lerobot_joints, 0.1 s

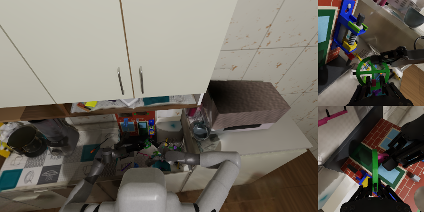R joints 88 41 -116 -115 -26 32 15, 476 6 167, 68 54 -49, 9 61 79, 8. L joints -10 41 20 -107 -63 39 -22, 443 50 166, 44 -85 -31, -69 -53 50, 20. Camera -78 -32 1231, 63 -2 -77, -1 -100 2
{"right_j1.pos": 87.7, "right_j2.pos": 41.5, "right_j3.pos": -116.3, "right_j4.pos": -115.0, "right_j5.pos": -25.8, "right_j6.pos": 32.4, "right_j7.pos": 14.8, "right_grip.pos": 11, "left_j1.pos": -9.5, "left_j2.pos": 40.7, "left_j3.pos": 20.4, "left_j4.pos": -106.7, "left_j5.pos": -63.1, "left_j6.pos": 39.4, "left_j7.pos": -21.8, "left_grip.pos": 27}

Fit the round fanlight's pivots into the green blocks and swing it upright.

{"right_j1.pos": 87.7, "right_j2.pos": 41.5, "right_j3.pos": -116.3, "right_j4.pos": -115.0, "right_j5.pos": -25.8, "right_j6.pos": 32.4, "right_j7.pos": 14.8, "right_grip.pos": 0, "left_j1.pos": -8.1, "left_j2.pos": 42.2, "left_j3.pos": 19.1, "left_j4.pos": -107.5, "left_j5.pos": -63.8, "left_j6.pos": 39.4, "left_j7.pos": -22.2, "left_grip.pos": 28}
